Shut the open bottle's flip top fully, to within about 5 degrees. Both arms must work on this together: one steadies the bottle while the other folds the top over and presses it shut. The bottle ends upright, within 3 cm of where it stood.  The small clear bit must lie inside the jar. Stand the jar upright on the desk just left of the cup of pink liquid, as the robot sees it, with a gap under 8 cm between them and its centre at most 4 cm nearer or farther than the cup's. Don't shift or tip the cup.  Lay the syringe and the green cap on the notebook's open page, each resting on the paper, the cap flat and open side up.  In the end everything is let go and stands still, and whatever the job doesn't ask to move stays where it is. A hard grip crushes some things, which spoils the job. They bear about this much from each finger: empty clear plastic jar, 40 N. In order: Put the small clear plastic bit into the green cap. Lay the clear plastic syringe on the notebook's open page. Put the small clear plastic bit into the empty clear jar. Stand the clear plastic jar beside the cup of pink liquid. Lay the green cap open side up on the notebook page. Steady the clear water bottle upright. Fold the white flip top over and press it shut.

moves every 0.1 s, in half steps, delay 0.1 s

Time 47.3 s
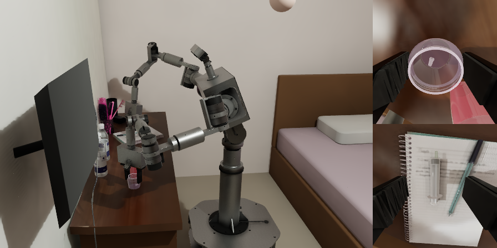C520 R416688750488599490438500578071e448583817 L440700603501600500414501550064e470622538 E500547

L500502500500500500509
hold
hold
hold
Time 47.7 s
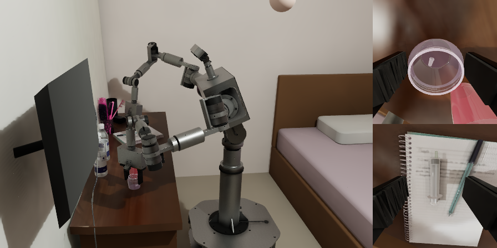C520 R416688750488599490438500578071e448583817 L440700603501600500414500550072e470622538 E500547

hold
L500488500
L500476500
L500474500
L500478502
L500478502
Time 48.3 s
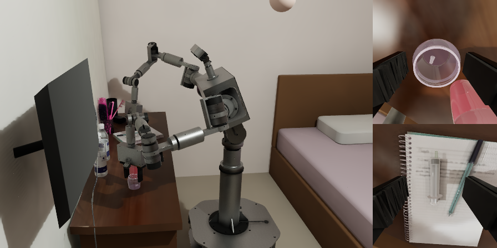C520 R416688750488599490438500578071e448583817 L440697602501600500414501551072e469620538 E500547

L500474500
L498472500
L498472502
L498470502
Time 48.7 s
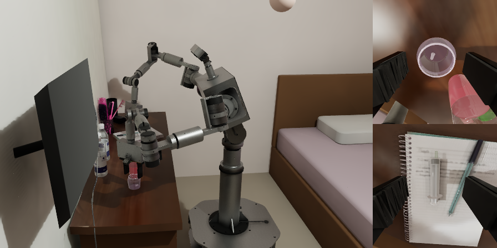C520 R416688750488599490438500578071e448583817 L440691603501600500414501551072e469618538 E500547

L500470502
L500476500
L500488500e500506500
Le500510500
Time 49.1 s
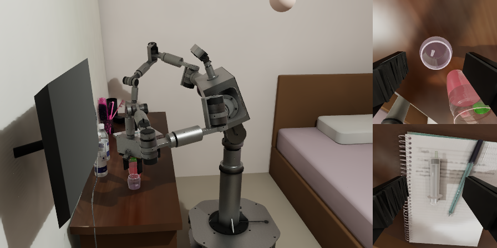C520 R416688750488599490438500578071e448583817 L440686603501600500414501551072e468616538 E500547

hold
hold
hold
R497500496e497500494
R486502480504500500500e485500474
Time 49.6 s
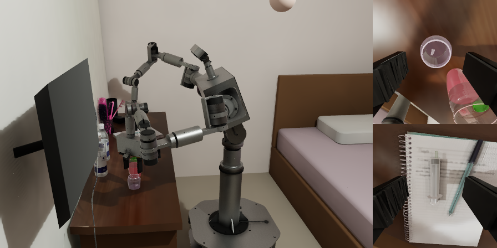C520 R416688750488599490438500578071e448583816 L440685603501600500414501551072e468617538 E500547

R473504458506500501500e470500444
R467506434506500501500e459504419
R468510410508500501500e456510394
R477516385508498499500e456518372
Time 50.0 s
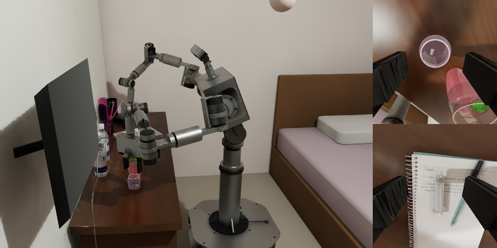C520 R410688740487599495438496578071e442583804 L440685603501600500414501551072e468617539 E500547

R493520364506498497500e464526359
R513526351504498496500e477534352
R536532345503498494500e491542350
R558534346503498490500e505546354
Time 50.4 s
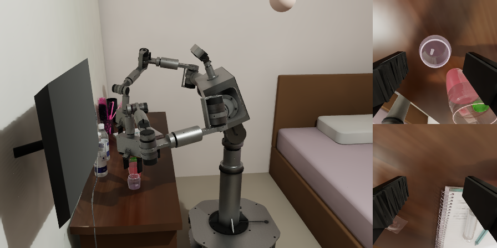C520 R411693708490599499437494578071e436590772 L440685603501600500414501551072e468617539 E500547

R573534355501500490500e518548365
R581534372499500490500e525544384
R578528398501500490500e529538405
R565520425501500492500e526530429
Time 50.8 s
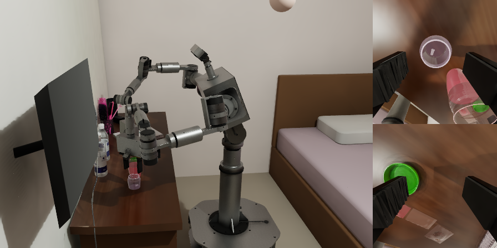C520 R426700681497600500437498578071e439598748 L440685603501600500414501551072e468617539 E500547

R542514455e517518460
R516506484e506508485
R504502498
R500500500
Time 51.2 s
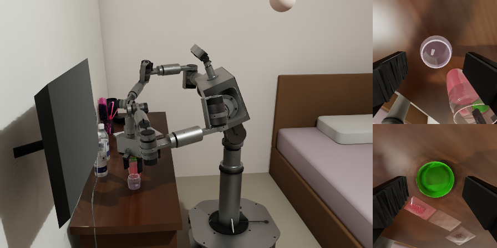C520 R431701675499600500437499578071e442601741 L440685603501600500414501551072e468617538 E500547

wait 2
R500512500500500498500
R500522500
R500524500
R502520498
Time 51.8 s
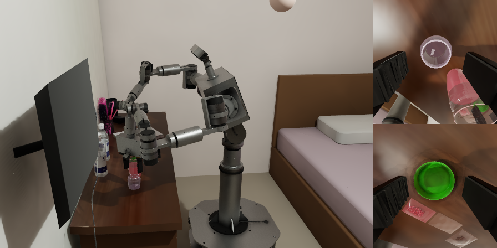C520 R431704675500600500438500578071e442603741 L440685603501600500414501551072e468617538 E500547

R502518498
R502518500500498498500
R500512500
R500508500
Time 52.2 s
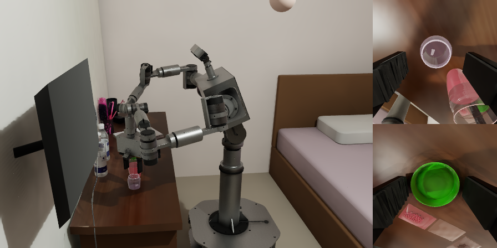C520 R432707675500600500437500578071e442605740 L440685603501600500414501551072e468617538 E500547

R500508500
R500504500500500500495
R500500500500500500495
R500500500500500500491
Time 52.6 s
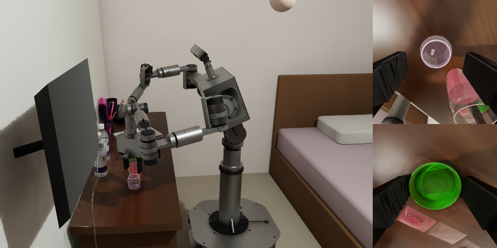C520 R432709675500600500437500578067e442606740 L440685603501600500414501551072e468617538 E500547

R500500498500500500491
R500500500500500500491
R500500500500500500491
R500500500500500500491
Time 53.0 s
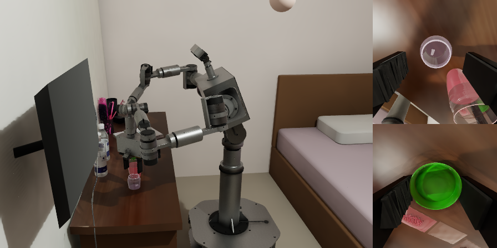C520 R432709675500600500437500578057e443606740 L440685603501600500414501551072e468617538 E500547

R500500498500500500495
R500500500500500500495
R500488500500500500495
R500478500500500500506
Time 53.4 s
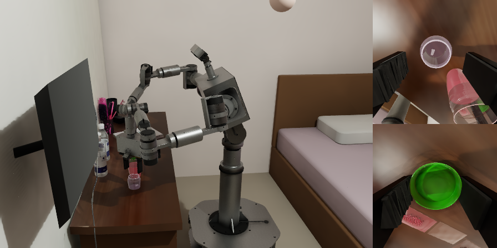C520 R432708675500600500437500578057e443606740 L440685603501600500414501551072e468617538 E500547

R498472500
R498470500
R498480498
R500494498
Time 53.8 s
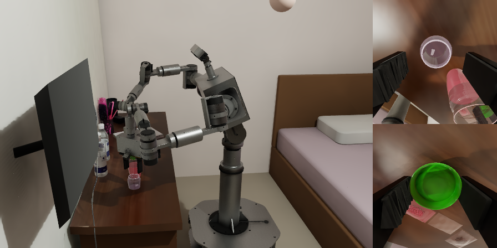C520 R431703675500600500437500577057e442603741 L440685603501600500414501551072e468617538 E500547

hold
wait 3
R489498509500500502500e497494508
R462490536501498508500e489478527
R427480574504494515500e480458552
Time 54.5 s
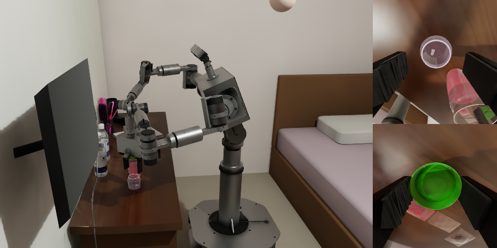C520 R429702678498600500437499577057e441599745 L440685603501600500414501551072e468617538 E500547

R402468615508494519500e476440580
R391460652510494521500e478424604
R399458687510494519500e487416627
R424460715510498513500e501414645
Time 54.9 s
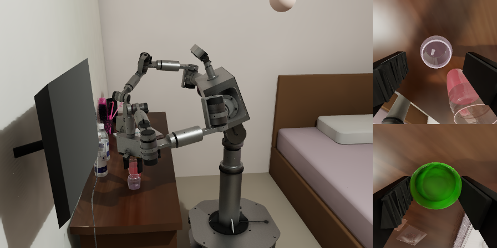C520 R410696703485599505434486574057e438588760 L440685603501600500414501551072e469617538 E500547

R460468731509502507500e518420655
R503482732506504501500e535430659
R549496717503506492500e549448659
R587510686497508488500e561466650
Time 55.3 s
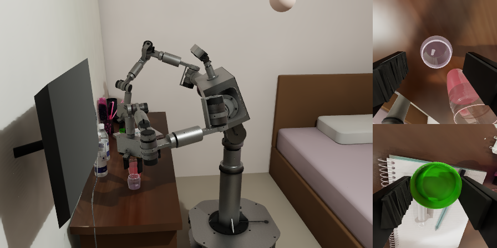C520 R408691756483598511435481573057e444573795 L440685603501600500414501551072e469617538 E500547

R611522646492508483500e564484635
R622528605488508482500e565498616
R617526566486506484500e557506593
R594520535488504486500e544508568
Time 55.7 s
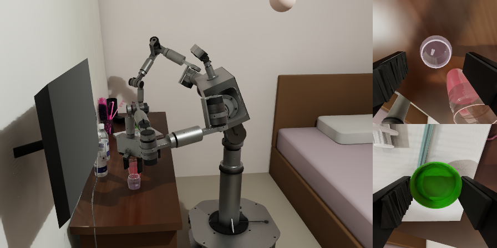C520 R429696779494600505437492577057e454570818 L440685603501600500414501551072e468617539 E500547

R559512515491504491500e526508537
R522504505e510504515
hold
hold
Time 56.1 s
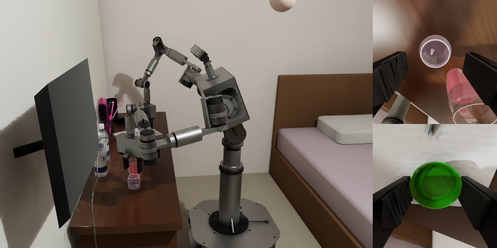C520 R440698782500600500438500579057e460571826 L440685603501600500414501551072e468617539 E500547

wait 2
R500512498500498500490
R500522498
R502526500
R502518500
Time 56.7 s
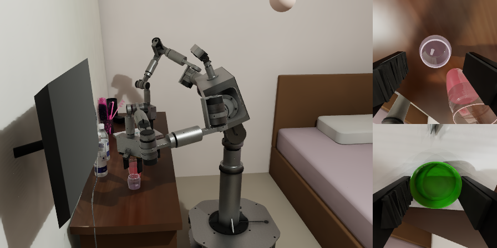C520 R440701782500600499437500578057e458572825 L440685603501600500414501551072e468617539 E500547

R502512500
R500510500
R500506500500500500516
R500502500500500500516
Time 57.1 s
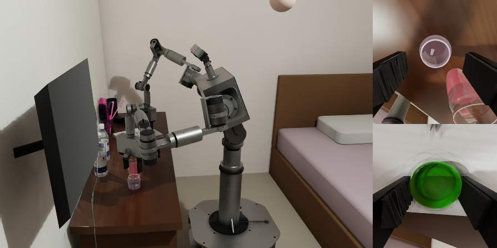C520 R440703781500600499437500578066e457572824 L440685603501600500414501551072e468617539 E500547

R500500500500500500506
hold
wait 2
R500492500
R500484500
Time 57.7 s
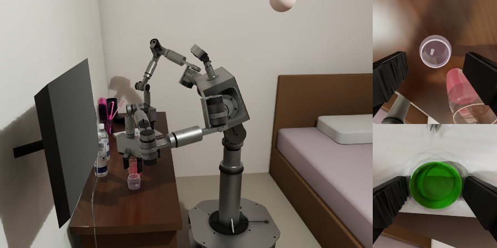C520 R440703782500600500437500578072e457572824 L440685603501600500414501551072e468617539 E500547

R500476500
R500472500
R498472498
R498472498
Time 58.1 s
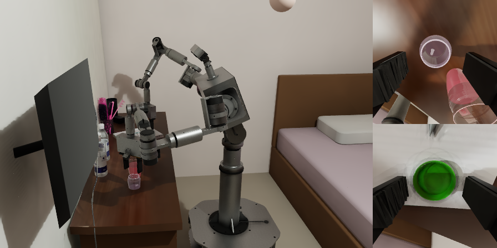C520 R439698782500600500437500578072e460571826 L440685603501600500414501551072e468617539 E500547

R498476498
R498488498
hold
hold
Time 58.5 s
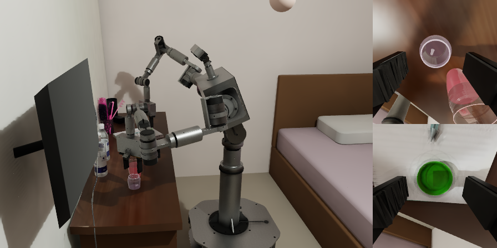C520 R439694781499600500437500578072e462570828 L440685603501600500414501551072e468617539 E500547

hold
L496504502498502502500e495500507
L485514508487508509500e485498528
L470524517476516517500e471494559
L455524527467526524500e462490584
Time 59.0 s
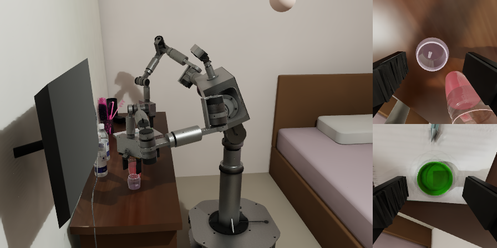C520 R439694781499600500437500578072e462570828 L437688605494599491417500556072e465616546 E500547

L439514537460532533500e459484606
L427500552454538545500e463478624
L419480567453542553500e472472634
L422458581457546555500e484468635
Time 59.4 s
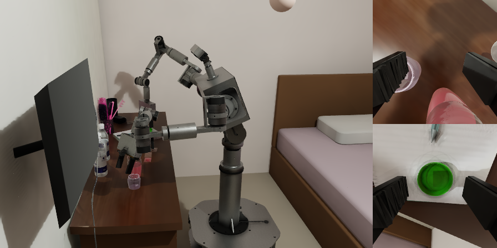C520 R439694781499600500437500578072e462570828 L424689612464588469432498573072e459613566 E500547

L428440594461546558500e497468629
L442432600465544556500e506472620
L460434596472540549500e512476600
L476444580480532536500e513480574
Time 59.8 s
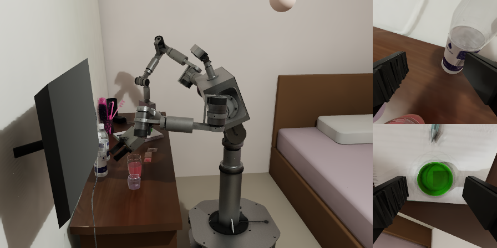C520 R439694781499600500437500578072e462570828 L409675634420551469463499593072e458607592 E500547

L488466551489520521500e509488543
L496486520497506510500e504496517
hold
hold
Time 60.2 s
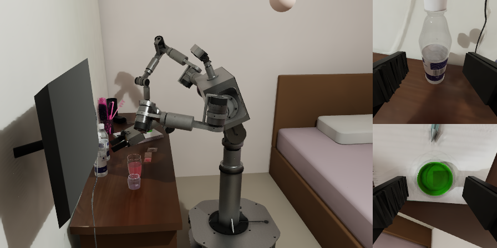C520 R439694781499600500437500578072e462570828 L408671640413542474471500596072e460605600 E500547

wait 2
R488496497502500502500e495496491
R459486489507498509500e485490476
R423470471512496520500e473484455
R390452445513496530500e464478433
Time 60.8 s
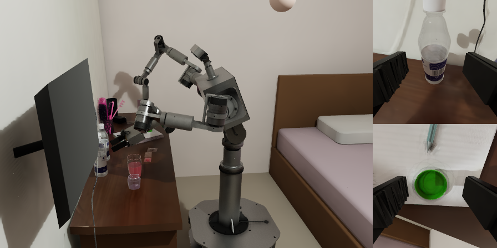C520 R433692780494600503437494577072e460568824 L408671641413541474471500596072e460605600 E500547

R369436414512494538500e458474413
R361422377507492543500e456476394
R370410338501494546500e458482380
R392404304494494548500e461490369
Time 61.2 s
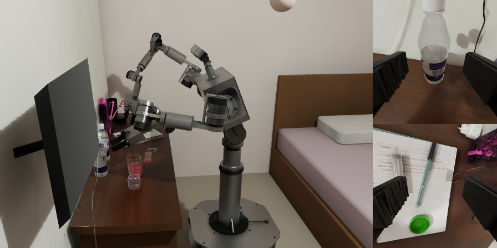C520 R406677759466593509440471574072e452564805 L408671641413541474471500596072e460605600 E500547

R422404273485494547500e470498360
R459408260477494540500e480504359
R494416258472494533500e490512364
R522428273467496526500e499518373
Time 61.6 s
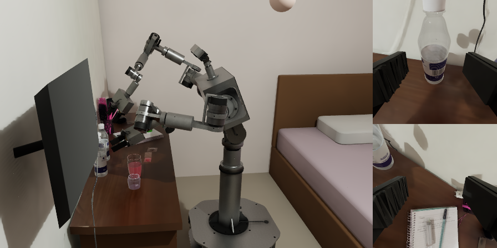C520 R391656712437578497450462578072e446563777 L408671641413541474471500596072e460605600 E500547

R543440302468498518500e507520390
R549454341472498513500e510520411
R546470383477498507500e510518435
R530484433486498502500e506510462
